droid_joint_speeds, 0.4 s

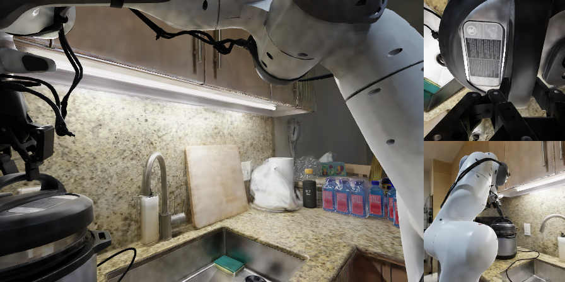R joints 11 21 39 -80 -34 94 98, 555 367 330, 25 -26 -93, 71 70 -1, 28. Camera 56 408 375, 68 -74 2, -74 -68 -2

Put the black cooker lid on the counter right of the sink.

[0.01, 0.00, -0.01, 0.00, 0.01, 0.00, 0.00, 1.00]
